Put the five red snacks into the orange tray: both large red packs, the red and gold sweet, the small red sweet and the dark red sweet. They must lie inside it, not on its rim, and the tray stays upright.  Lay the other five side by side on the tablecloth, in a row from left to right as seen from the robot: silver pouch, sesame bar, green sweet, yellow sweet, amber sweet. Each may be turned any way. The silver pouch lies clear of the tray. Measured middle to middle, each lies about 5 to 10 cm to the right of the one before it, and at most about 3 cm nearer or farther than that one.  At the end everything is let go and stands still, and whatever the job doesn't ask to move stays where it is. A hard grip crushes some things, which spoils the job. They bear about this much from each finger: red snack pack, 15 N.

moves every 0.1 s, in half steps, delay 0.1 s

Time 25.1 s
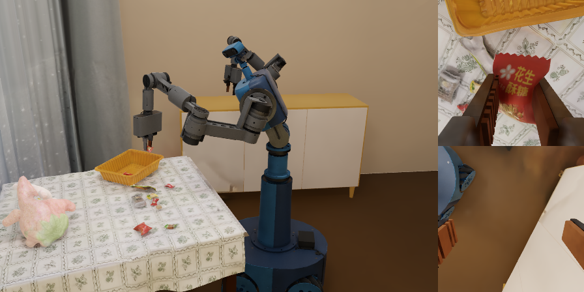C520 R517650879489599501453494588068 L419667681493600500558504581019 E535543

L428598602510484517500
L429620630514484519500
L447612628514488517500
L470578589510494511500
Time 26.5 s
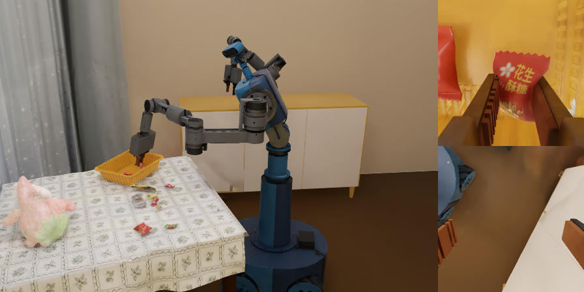C520 R517650879489599501453494588068 L403697709477597509546503589018 E535542

L500530500
L502530501
L500524500
L500512500500500500516
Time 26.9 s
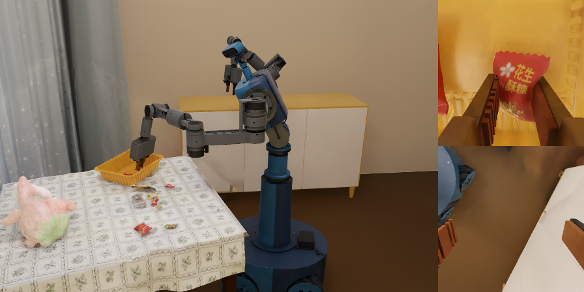C520 R517650879489599501453494588068 L403703709478597508547503588018 E535542

L499504502500500500516
L500502500500500500506
hold
hold
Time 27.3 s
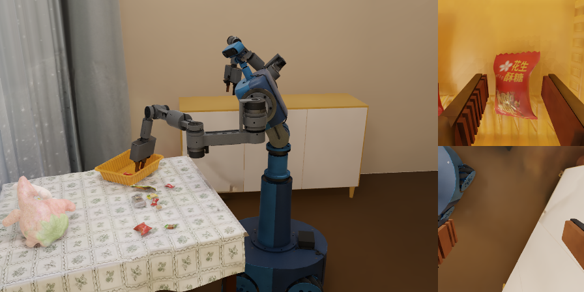C520 R517650879489599501453494588068 L403704709477597508547503588034 E535542

hold
L499480502
L499460502
L511438489497500497511
L522422475496502494511
L533416460496504489500
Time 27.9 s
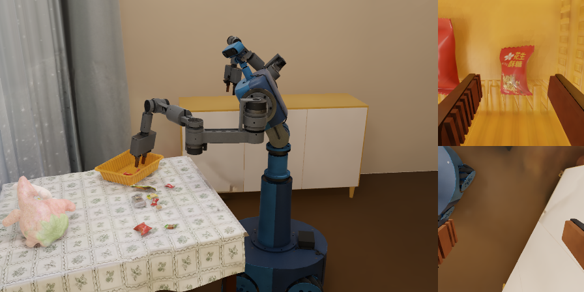C520 R517650879489599501453494588068 L404697709479597507546503588042 E535542

L544414449493504486500
L527450468495502491500
L506486492
hold
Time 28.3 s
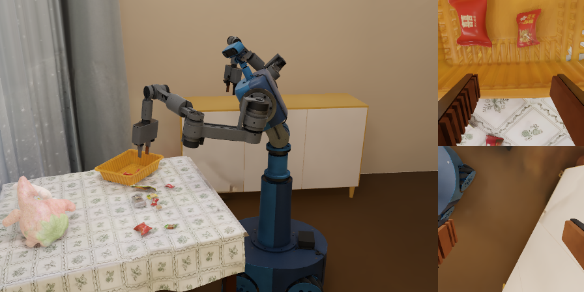C520 R517650879489599501453494588068 L411681700486599504549503587045 E535542

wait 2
L517512481496502494500
L562540437489506480500
L611562389481510464500
L639562363476514455500
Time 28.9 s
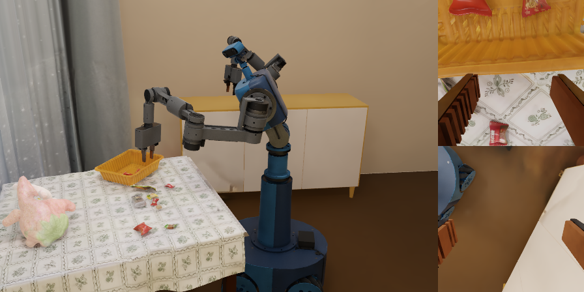C520 R517650879489599501453494588068 L420687692496600499553503585045 E535542

L635546373477514458500
L592526415484508471500
L536510466494502489500
L508502492
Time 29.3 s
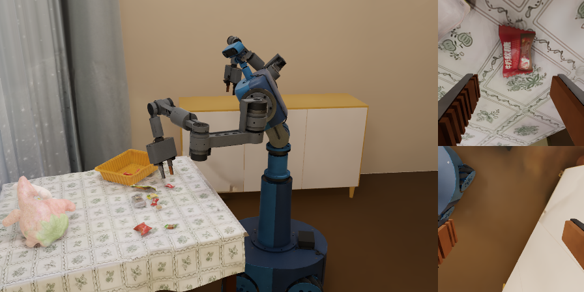C520 R517650879489599501453494588068 L442694671520597485559501581045 E535542

hold
hold
hold
L499524502
L501570503
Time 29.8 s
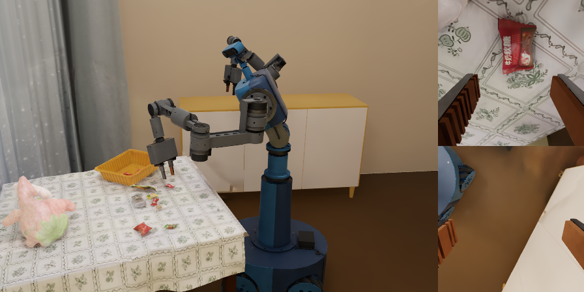C520 R517650879489599501453494588068 L443695670520597485559500580045 E535542

L504580502
L504542500
L502510501
hold
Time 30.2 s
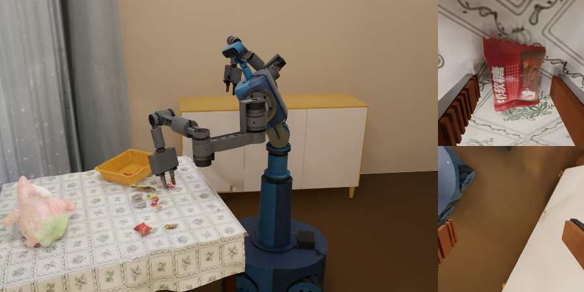C520 R517650879489599501453494588068 L444706670521597485559500581045 E535542

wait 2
L500500500500502500494
L500500500500502500494
L500500500500500500487
L500500500500500500487
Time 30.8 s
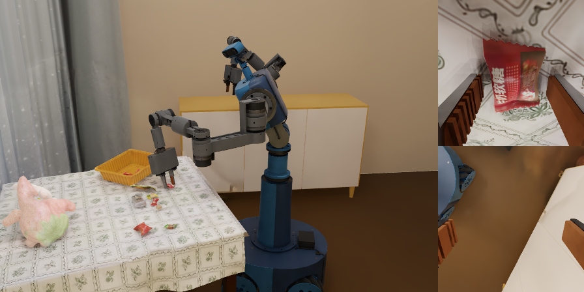C520 R517650879489599501453494588068 L443706670521597484560500580037 E535542

L500500500500500500487
L500500500500500500487
L500500500500500500487
L500500500500500500488
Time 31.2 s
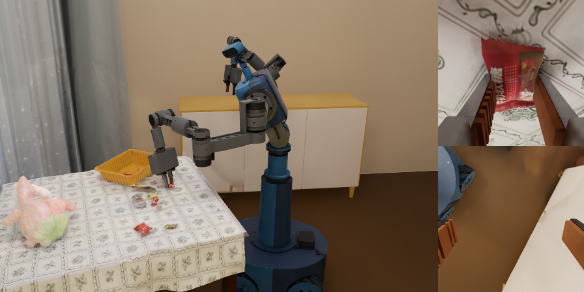C520 R517650879489599501453494588068 L443706670521597484560500580022 E535542

L500502500500500500494
L500502500500500500494
L500480500500500500494
L500460500500500500504
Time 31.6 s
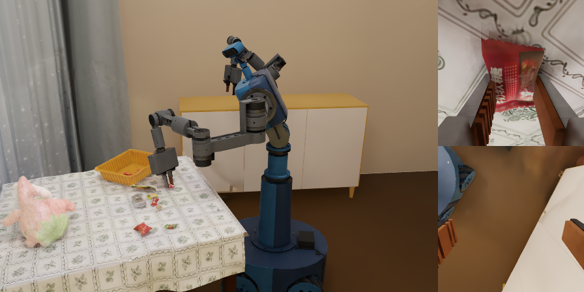C520 R517650879489599501453494588068 L443706671521597484560500580022 E535542

L487438510504504502500
L476424520505506504500
L461416535508510508500
L450416546511514509500
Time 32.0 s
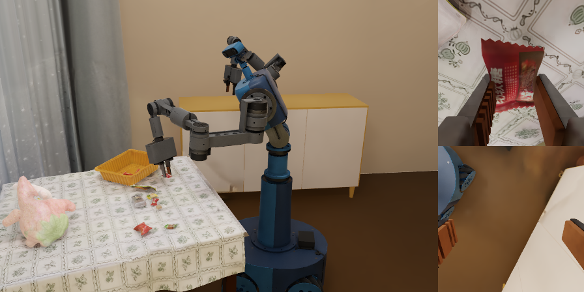C520 R517650879489599501453494588068 L440693674518597487563499578022 E535542

L448416550513514510500
L448416550512514512500
L447414551510516513500
L447414551510516513500
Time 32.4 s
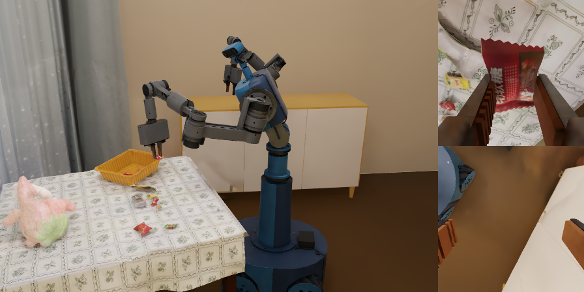C520 R517650879489599501452494588068 L430677682511599493570498572022 E535543

L471452531506508507500
L493488510
hold
hold
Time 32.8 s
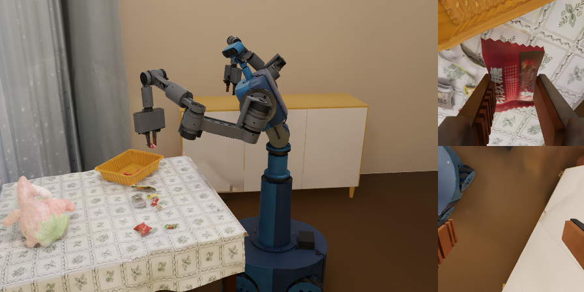C520 R517650879489599501453494588068 L423666689504600497575499566022 E535542

hold
L491508507502502501500
L467528527506508507500
L440550553509516515500
L419568572510524522500
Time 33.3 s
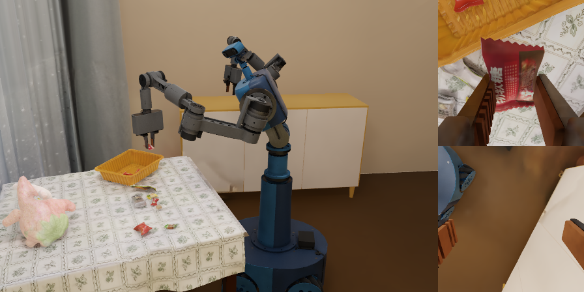C520 R517650879489599501453494588068 L419670693501600500578500563022 E535542

L408580582510530526500
L409584585509532530500
L420580581507532529500
L432570571504530526500
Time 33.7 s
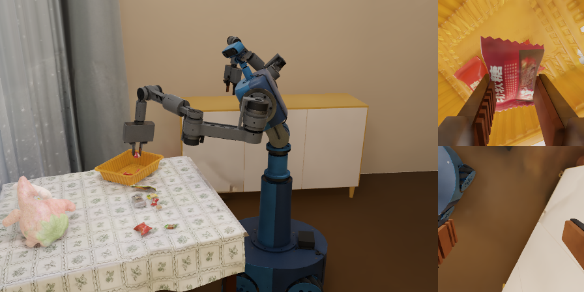C520 R517650879489599501452494588068 L401684708484598508588511547022 E535542

L450552557502524520500
L472532534501514513500
L492514514500504504500
L499504502
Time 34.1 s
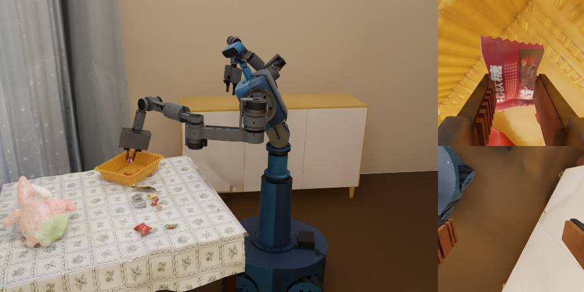C520 R517650879489599501452494588068 L390695719470595514592524531022 E535542

hold
hold
hold
L499512502
L499524502
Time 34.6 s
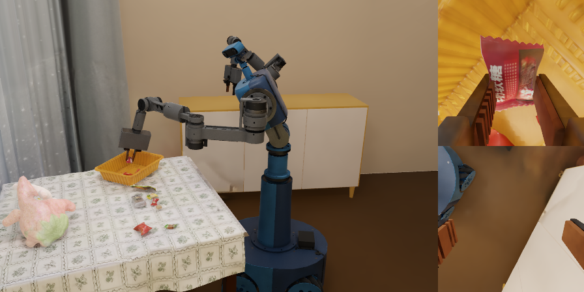C520 R517650879489599501452494588068 L390695719470595514592524532022 E535542

L499530502
L500530500
L500530500499500502500
L500518500
